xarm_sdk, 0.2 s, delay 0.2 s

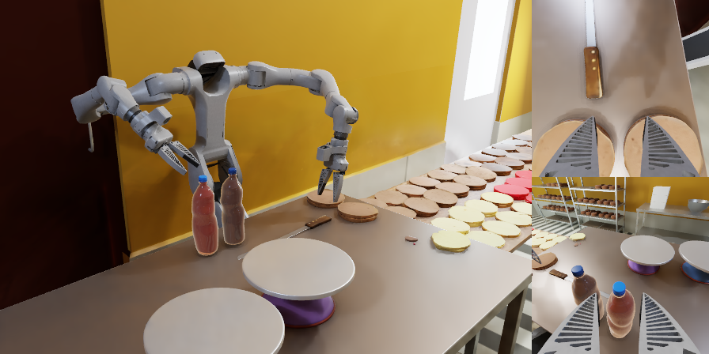R 403 -383 308, 73 33 -61, 41 -91 0, 69. L 504 208 74, -3 -21 -98, -99 11 1, 81. Camera 1669 -1187 812, -70 63 -34, 67 74 0
right.set_servo_cartesian([402.8, -382.8, 308.0, 179.9, -52.8, 24.5])
right.set_gripper_position(491)
left.set_servo_cartesian([504.0, 208.0, 74.3, 179.6, -12.0, -96.0])
left.set_gripper_position(577)

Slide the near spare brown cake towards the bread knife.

right.set_servo_cartesian([402.9, -382.8, 308.1, 180.0, -52.7, 24.3])
right.set_gripper_position(497)
left.set_servo_cartesian([466.8, 316.3, 82.6, 180.1, -6.2, -99.0])
left.set_gripper_position(635)
